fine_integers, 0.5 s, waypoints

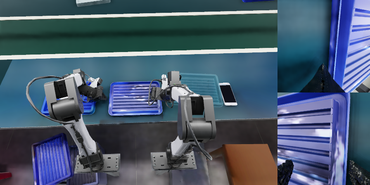R 340 -128 41, 38 37 -85, 0 -92 -40, 80. L 347 167 23, 9 -57 -81, -1 -82 58, 0. Camera -100 -16 846, 50 -1 -86, -3 -100 -1
33989,-12785,4076,-26848,1059,-5316,7986,34723,16704,2322,25248,240,1174,0

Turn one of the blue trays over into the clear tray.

34195,-12150,3554,-26927,1172,-5291,8040,34675,15523,1340,25307,214,1212,0
